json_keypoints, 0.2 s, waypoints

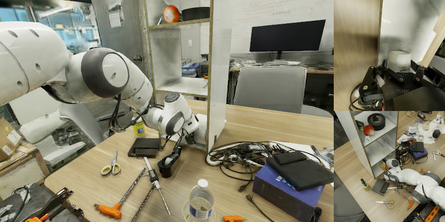R 832 2 45, 51 -6 -86, 85 16 50, 80. Camera 118 -332 563, 74 54 -41, 56 -83 -7
{"arm": {"points": [771.0, 9.3, 148.0, 789.7, -6.4, 20.4, 874.8, 9.5, 69.8]}}

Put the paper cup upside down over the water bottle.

{"arm": {"points": [769.9, 9.9, 149.3, 792.6, -5.0, 24.0, 869.9, 9.4, 68.9]}}
